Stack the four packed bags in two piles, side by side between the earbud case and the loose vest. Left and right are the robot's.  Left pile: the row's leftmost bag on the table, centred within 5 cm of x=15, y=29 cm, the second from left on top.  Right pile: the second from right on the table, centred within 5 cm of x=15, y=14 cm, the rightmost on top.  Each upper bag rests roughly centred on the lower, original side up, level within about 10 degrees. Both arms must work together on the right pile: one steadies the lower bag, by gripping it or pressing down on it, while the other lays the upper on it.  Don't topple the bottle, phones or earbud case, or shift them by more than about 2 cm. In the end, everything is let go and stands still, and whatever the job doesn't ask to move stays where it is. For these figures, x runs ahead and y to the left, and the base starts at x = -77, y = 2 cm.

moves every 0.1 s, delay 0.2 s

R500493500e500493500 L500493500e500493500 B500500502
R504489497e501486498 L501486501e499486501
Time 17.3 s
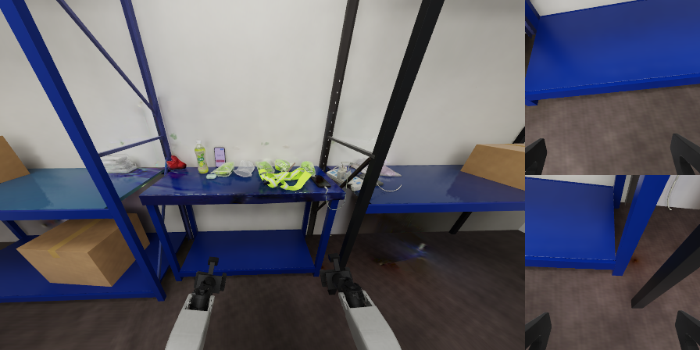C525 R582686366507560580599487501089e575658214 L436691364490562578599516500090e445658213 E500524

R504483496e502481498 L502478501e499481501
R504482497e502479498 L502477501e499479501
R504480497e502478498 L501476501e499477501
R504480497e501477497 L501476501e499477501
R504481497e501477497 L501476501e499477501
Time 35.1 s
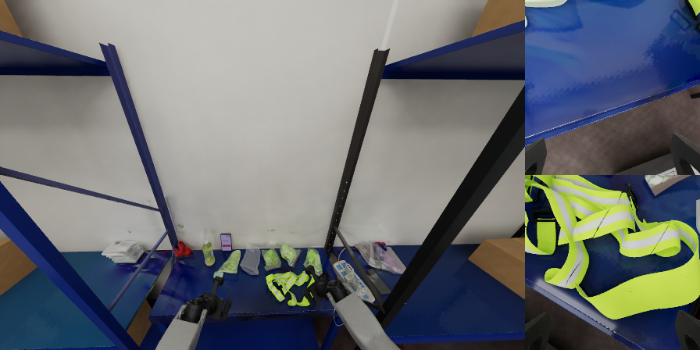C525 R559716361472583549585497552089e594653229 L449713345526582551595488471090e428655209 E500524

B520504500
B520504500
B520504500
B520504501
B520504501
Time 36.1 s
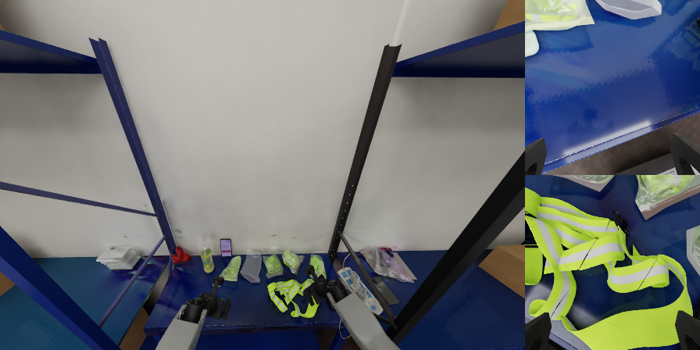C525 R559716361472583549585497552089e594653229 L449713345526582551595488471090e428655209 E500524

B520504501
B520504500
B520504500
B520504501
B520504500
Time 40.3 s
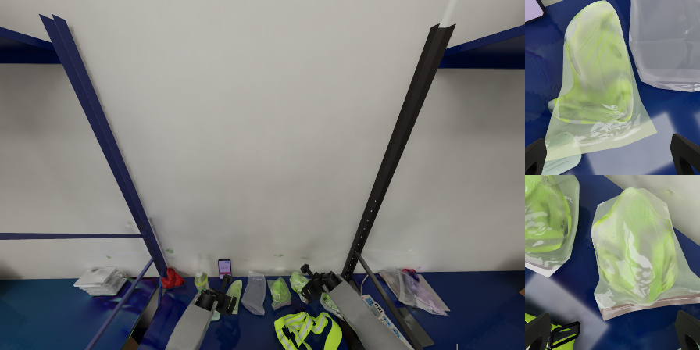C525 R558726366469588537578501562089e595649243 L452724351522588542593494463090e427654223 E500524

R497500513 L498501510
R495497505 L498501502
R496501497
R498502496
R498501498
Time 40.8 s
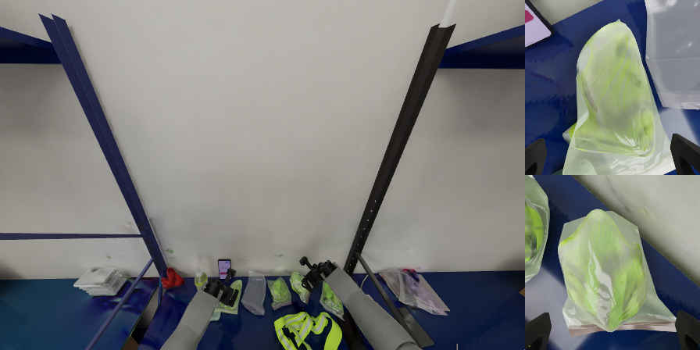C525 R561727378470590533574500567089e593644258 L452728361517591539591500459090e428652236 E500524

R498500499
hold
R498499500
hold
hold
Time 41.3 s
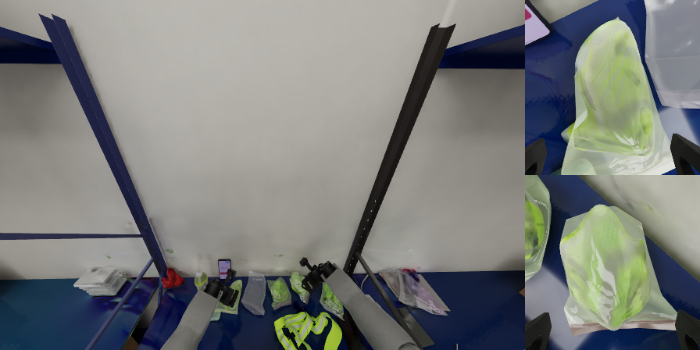C525 R560728377470590532574500568089e593644257 L452728361517591538591500459090e428652235 E500524

hold
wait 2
R498504501 L501503501
R495508501 L501509502
R492517503 L503516505
R488522505 L506520508500499499500
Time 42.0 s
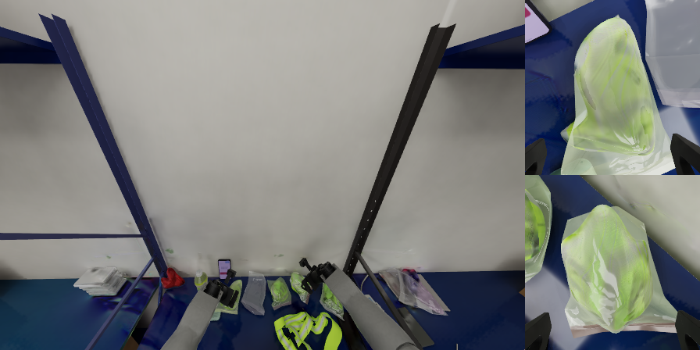C525 R560728377470590532573501568089e592644258 L452729360517591538591500459090e428652235 E500524

R488523509 L508519513
R488519513 L508518515
R489518514 L507519515
R488520512 L506519515
R489517509 L505514512
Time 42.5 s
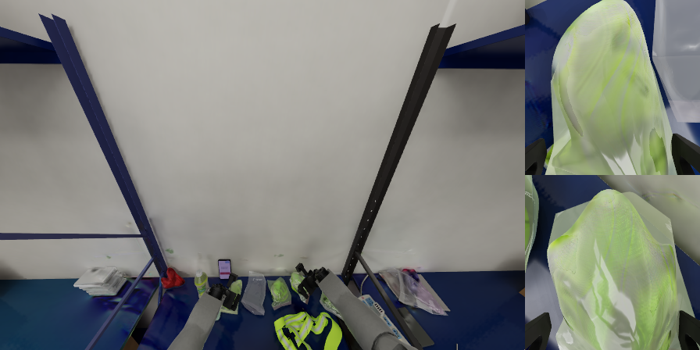C525 R556742378470590531573501568089e582643265 L454741362518591537591499459090e434652241 E500524

R491511508 L504509510
R494503506501500499494 L502503507501500500494
R497498504501500499494 L501498506501500500494
R499496503501500500488 L501497503500500500488
R501498501500500500488 L501497503500500500488
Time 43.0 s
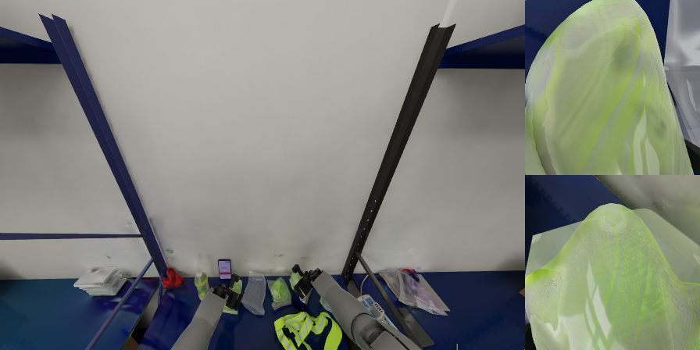C525 R553749381470590531573501568087e572638275 L455748366518591537591499460088e438651248 E500524

R502499500500501500488 L501497503501500500488
R502499501500501500488 L501496503501500500488
R501499500500500500488 L501497502500500500488
R501499500500500500488 L501498501500500500488
R501499500500500500488 L501498502500500500488
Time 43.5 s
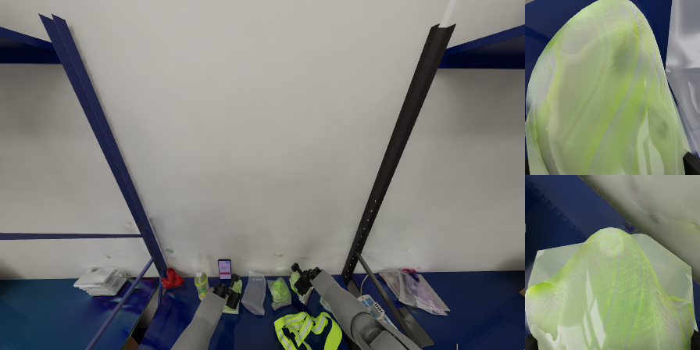C525 R552747382470590532573500568068e572637275 L455748366517591538591500460070e438651248 E500524

R500498501500500500494 L501498501500500500488
R501499500500500500494 L500498501500500500488
R501499500500500500494 L499498501500500500494
R500499500500500500504 L499499500500500500494
L499499500500500500494
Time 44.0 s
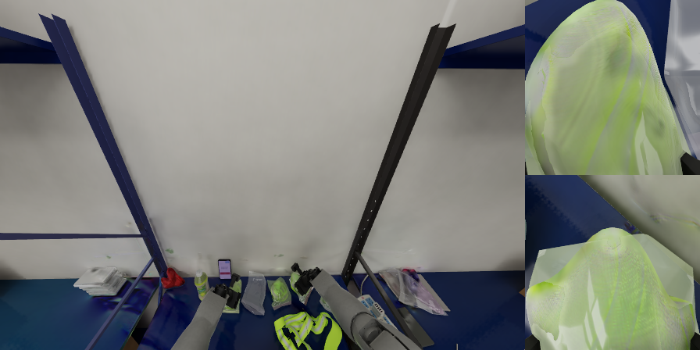C525 R551747382469589532573500568066e572638275 L455748366517591538591499460066e439651248 E500524

L499499500500500500504
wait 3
R501493499 L500493499
R500488499 L500487499
R501474498 L501473498
R502462497 L498464496
R501453499 L497457496
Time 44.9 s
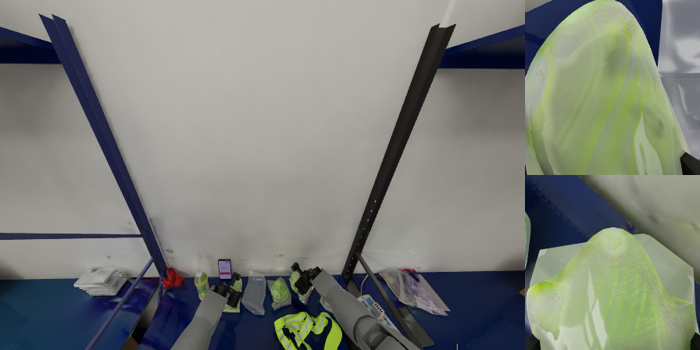C525 R552745382470590532573500568066e575639272 L456745366517591537591500459066e438651247 E500524

R503455497 L496458494
R503466498 L498469494
R500474501 L499481495
R500486502 L500492496
R498492501 L499498496
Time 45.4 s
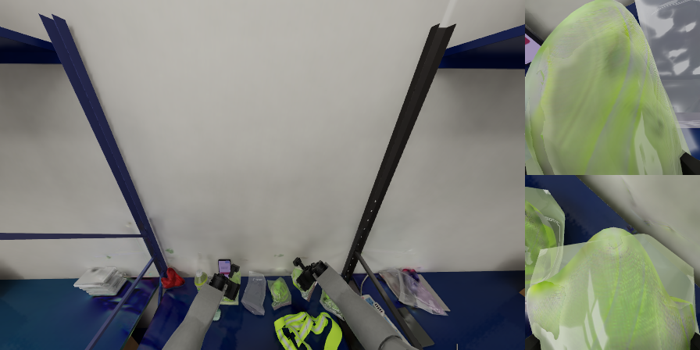C525 R553729379471590532573500568066e587644261 L456726366517591538591500459066e432652241 E500524

R498496501 L499500497
R497496501
R497495501
R498495501
R498496501
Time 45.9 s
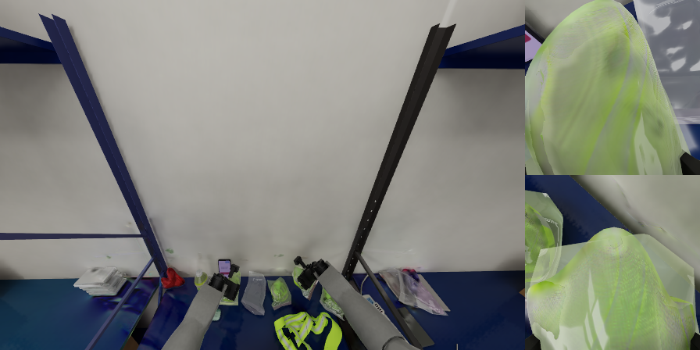C525 R553728379471590532573499568066e588644260 L456726365517591538591500459066e431652240 E500524

R499497502
R499497502
R500497501
R500497501
R500498501
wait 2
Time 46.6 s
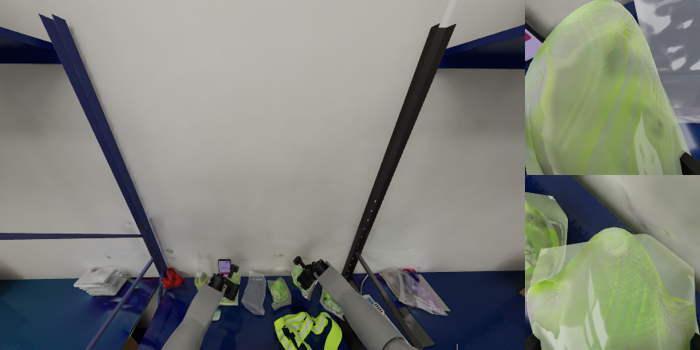C525 R552727379470590532573500568066e588644260 L455726365517591538591500459066e431652239 E500524

R496498497500497499500 L500500494
R492497493500494499500 L501501487
R479494485499486499500 L501505469
R471492479499480498500 L501510453
R463489474499473498500 L501515435
R459487472500468498500 L501518424
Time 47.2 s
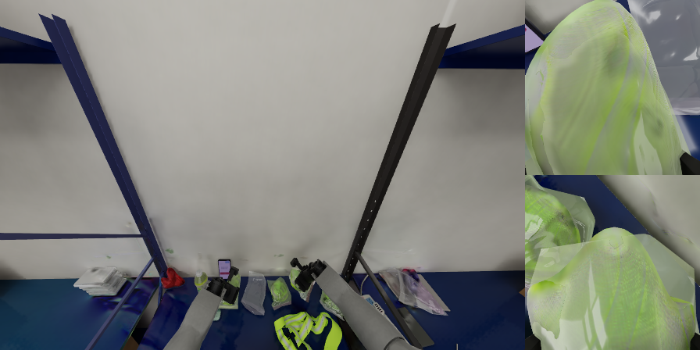C525 R546726374467591526564501577065e590644260 L456725359518590539591500459066e430653232 E500524

R459486471501466498500 L502516426e493500433
R461487472501467498500 L502515430e495497437
R462490471501467499500 L502524447e499497456
R464492473501467500500 L501534465e504498476
R464494472501467500500 L501535485
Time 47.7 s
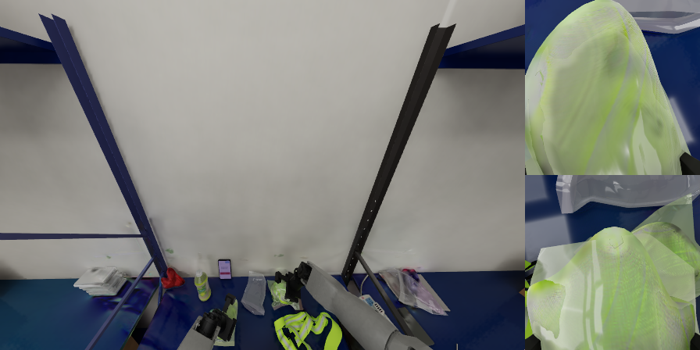C525 R525723357461592504512501599065e594641263 L456732330517591538591500459066e427654208 E500524

R466496472501467500500 L500530498
R464498471500466501500 L503519504
R463499470500466502500 L503511506
R466502471500467502500 L503504504
R470504470499467501500 L502502502
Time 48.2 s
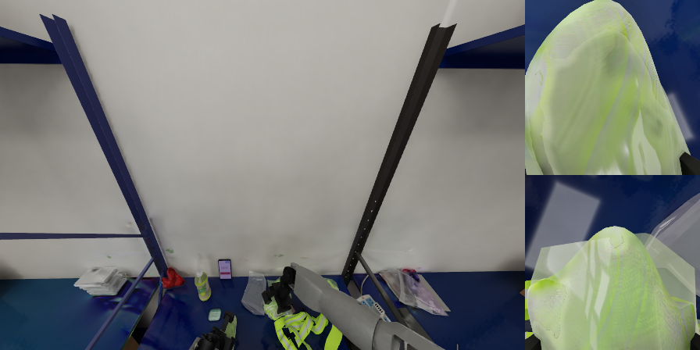C525 R509723342465592482455500589065e590638270 L455747323517591537591499460066e429655204 E500524

R473506472499467501500 L502500501500499501524
R472506472498467502500 L502500502500499501524
R475506477498473502500 L503500501500500500517
R480507481499478501500 L502499501
R488519488500486500500
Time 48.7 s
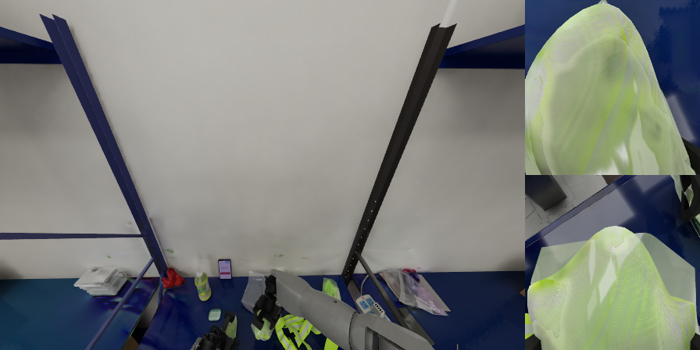C525 R496727327479590463413500550065e579636275 L456748324517591538592500460088e430655205 E500524

R494530493500492499500 L500498499
R499539497 L500489499
R499541496 L500480499
R497532496 L500465500
R495522495 L497457497
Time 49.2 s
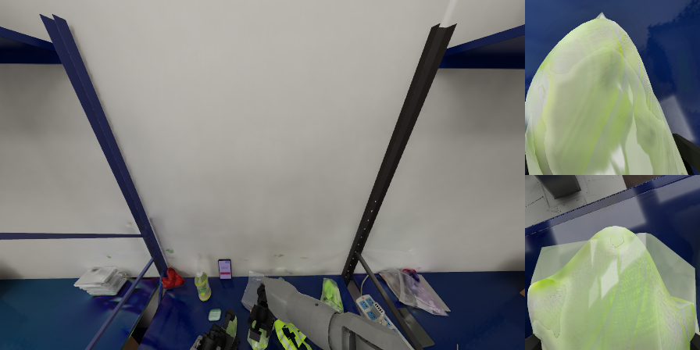C525 R493739324486591460406500534065e566637276 L457745325517591538592500460089e429655205 E500524

R495514496 L492455496e478491488
R497510497 L489456496e475490491
R499505498 L485468497
R498503498 L486479498
R499503499500501501525 L494492497
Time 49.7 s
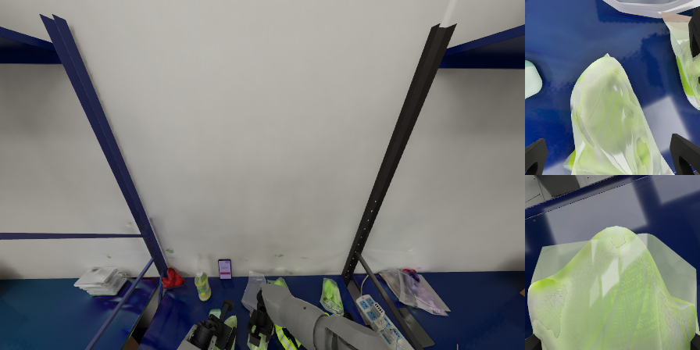C525 R492748323486590458405501532065e555637275 L455725326518590539592499460089e423653201 E500524

R499503499500501501525 L499499495
R500502498500500500517 L502502495
R501501497 L501501496
R501500498 L501500498
hold
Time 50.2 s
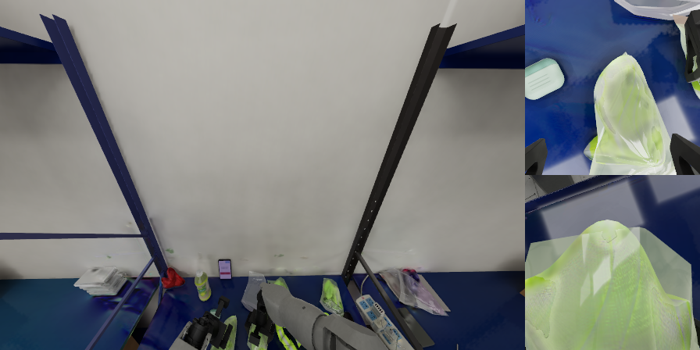C525 R492748324485590459406499534088e554637276 L451721326516591539592501460089e420651200 E500524

hold
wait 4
R500493500 L501499501
R499486500 L502499501
R499471500500498500500 L505499503
R503460501500497500500 L509499505499500499500
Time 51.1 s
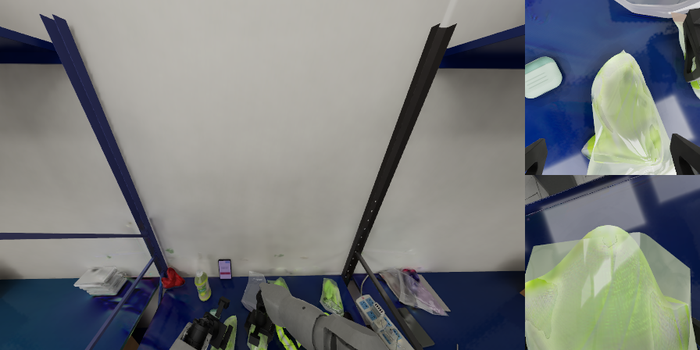C525 R491748323486590459406500533088e555637276 L451721325516591539592500460089e420651200 E500524

R504457503 L514499507
R506461503 L516497511499500498500
R511474504499507502500 L519497513498500497500e477492527
R515485504497514502500 L518497515498501497500
R525493503495523503500 L508495523500500500500
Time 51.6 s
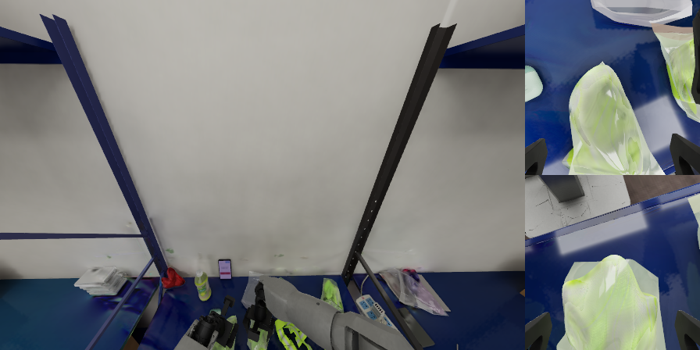C525 R491730322486590458405500530088e570637276 L460722326521591536591495460089e420652204 E500524

R531497500494528504500 L512495525500498500500e494496531
R537500496493531505500 L529498518499499497500e500498530
R539499497493533505500 L529498519500499498500
R540499499494534506500 L523497524501496499500
R540498501496533506500 L530497521501495498500e522506519
